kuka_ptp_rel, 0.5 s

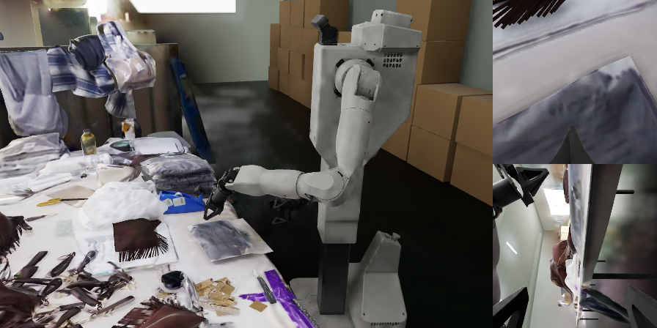R joints 29 -4 12 83 -63 -28 43, 298 18 21, 64 77 1, 0 1 -100, 80. L joints 18 39 -43 -94 77 39 -44, 599 209 108, 54 -2 -84, -4 -100 0, 0. Torso joints -170. Base. Camera 443 1836 940, -1 -94 -34, -100 1 0

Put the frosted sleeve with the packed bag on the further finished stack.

R: GRIP(79.9)
L: PTP_REL {A1 8.38, A2 -3.54, A3 -5.37, A4 15.05, A5 -0.57, A6 1.10, A7 7.87}
